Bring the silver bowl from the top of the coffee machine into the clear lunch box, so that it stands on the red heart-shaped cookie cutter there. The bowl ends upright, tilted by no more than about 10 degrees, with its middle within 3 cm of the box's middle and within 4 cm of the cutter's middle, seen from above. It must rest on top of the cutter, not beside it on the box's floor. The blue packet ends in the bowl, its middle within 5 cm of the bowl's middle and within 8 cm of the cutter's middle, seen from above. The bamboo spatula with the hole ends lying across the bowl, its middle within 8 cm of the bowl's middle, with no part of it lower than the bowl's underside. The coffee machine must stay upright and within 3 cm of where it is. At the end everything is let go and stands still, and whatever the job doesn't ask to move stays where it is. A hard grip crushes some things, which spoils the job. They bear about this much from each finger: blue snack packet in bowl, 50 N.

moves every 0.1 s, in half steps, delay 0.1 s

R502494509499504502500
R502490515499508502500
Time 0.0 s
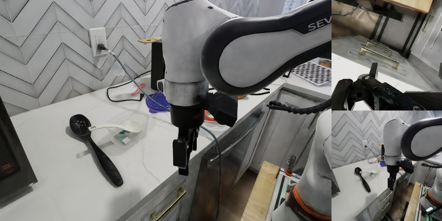C532 R519592335513599491468495405087e623490321

R505474539500520508500
R508458560501532513500
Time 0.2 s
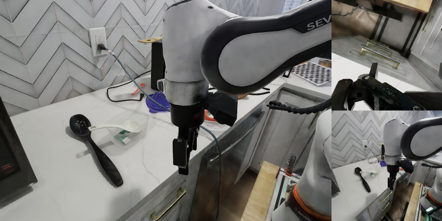C532 R519592336512599490467495406087e623490321

R512436587501546519500
R518420603502554521500
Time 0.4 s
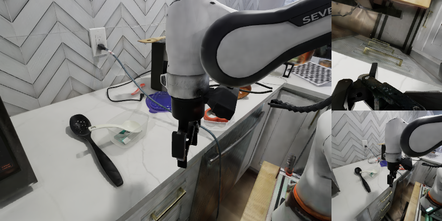C532 R518590340509599489461494408087e625490320

R522412610501560525500
R528410612501564525500
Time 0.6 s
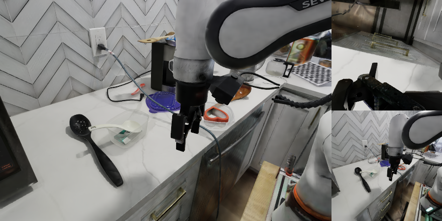C532 R518584349502599489449491414087e628491319

R528412612501564525500
R527416610499564525500
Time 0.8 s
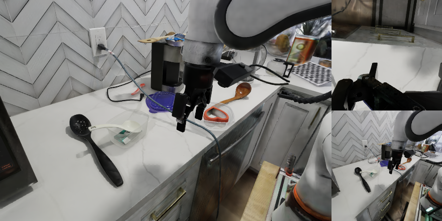C532 R520578358494599489437488423087e632493316

R524420613499564525489
R517420615499566525489
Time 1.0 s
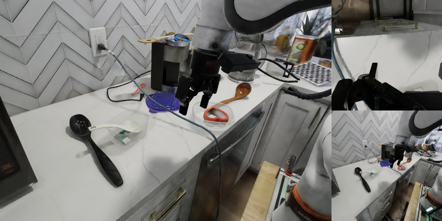C532 R522572367487599491427484434086e634494313

R514422618499566525485
R509424621499566527494
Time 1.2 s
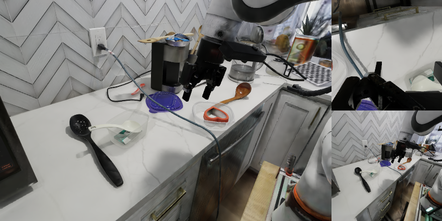C532 R524567376480598494418480446075e635495311

R508428623499564527487
R508430625497564526493
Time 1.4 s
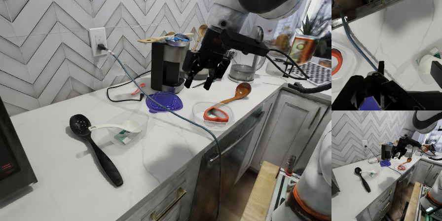C532 R525562386473596499412475460068e634496309

R507434627497564526488
R504436630497564526493
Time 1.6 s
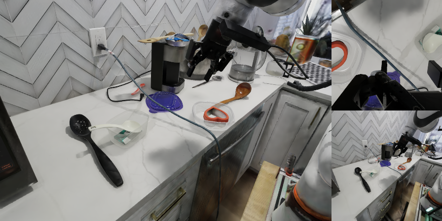C532 R526557395467594504409469474061e633495308

R502442636495564526488
R501446640495564526493
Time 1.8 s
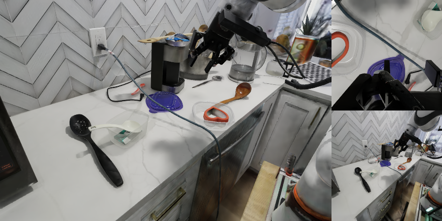C532 R527553404462592510408463488054e631495308

R500450644495564526488
R499452648495564524493
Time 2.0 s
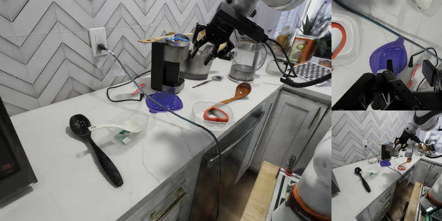C532 R528549414458589516410457503046e628494308

R499454649495564524488
R498456651495564526493
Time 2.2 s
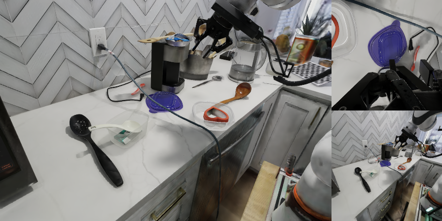C532 R529546425456587523414452517039e625492310

R497460653495564526488
R497464655495562526493
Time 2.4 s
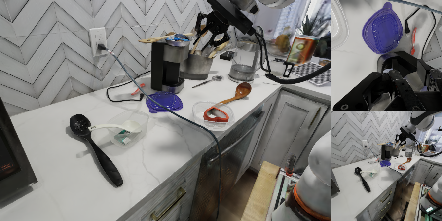C532 R529543435455584530421447530032e621491314

R495470640495556524492
R493474627496550522500
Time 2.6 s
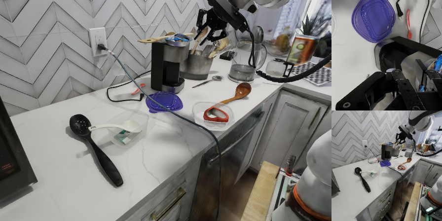C532 R530540446455581537430442542025e617489317

R491480595496538515500
R492484573496528513500
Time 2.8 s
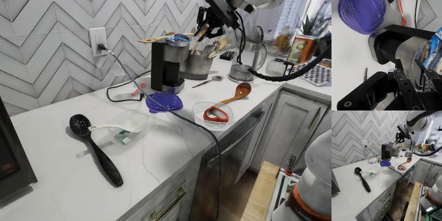C532 R531539455456579542438439550022e614488321

R491486545498516508500
R494488527498510506500
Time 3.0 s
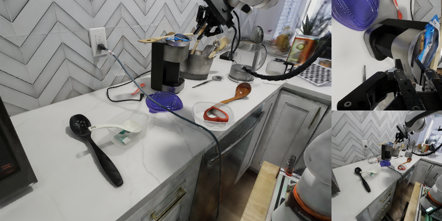C532 R530539459457578544443438554022e611488324

R494490515499506504500
R495492509499506504500
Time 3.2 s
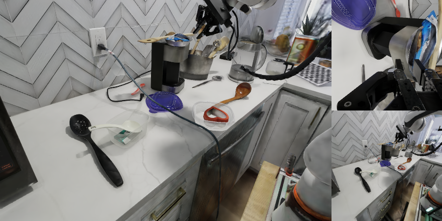C532 R530538461457578545444438555022e611488325

R495492509
R497494510
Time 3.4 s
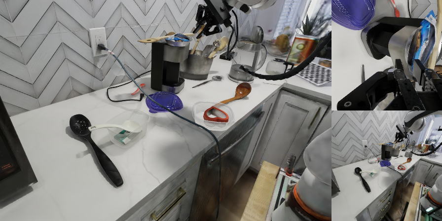C532 R530538461457578545445437555022e611488325

R498494508
R498498506
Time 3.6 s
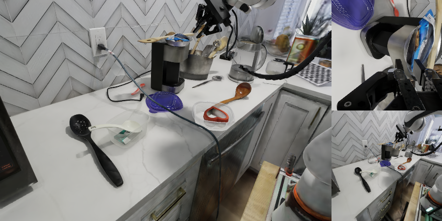C532 R530538461457578546445437556022e610488325

R497500503
hold
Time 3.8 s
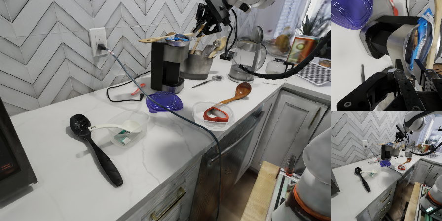C532 R530537462457578546446437556022e610488326

hold
hold
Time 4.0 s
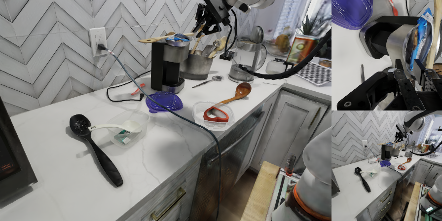C532 R529537462457578546446437556022e610488326

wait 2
R500502506500492500500
R498506514498486499500
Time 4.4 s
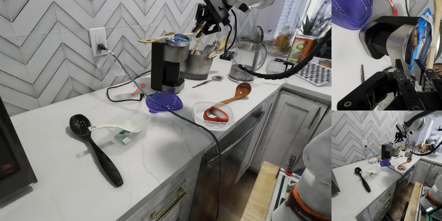C532 R529537462457578546447437556022e610488326

R495518532499476498500
R491530545499466498500
